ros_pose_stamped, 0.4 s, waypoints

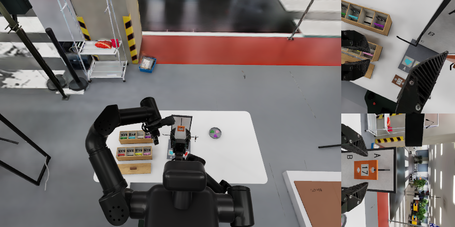R 474 -5 293, 98 -4 -17, -5 -100 0, 61. L 416 155 220, 0 0 -100, -91 -40 0, 17. Camera -123 37 1324, 57 2 -82, 4 -100 0
right_pose: {position: {x: 0.4743, y: -0.0045, z: 0.2930}, orientation: {x: 0.765, y: -0.018, z: 0.643, w: 0.014}}
right_gripper: {position: 0.0611}
left_pose: {position: {x: 0.4163, y: 0.1550, z: 0.2196}, orientation: {x: 0.838, y: -0.546, z: -0.001, w: 0.001}}
left_gripper: {position: 0.0172}

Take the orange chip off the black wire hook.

right_pose: {position: {x: 0.4753, y: -0.0057, z: 0.2927}, orientation: {x: 0.765, y: -0.017, z: 0.644, w: 0.015}}
right_gripper: {position: 0.0116}
left_pose: {position: {x: 0.4164, y: 0.1552, z: 0.2194}, orientation: {x: 0.838, y: -0.546, z: -0.001, w: 0.002}}
left_gripper: {position: 0.0180}
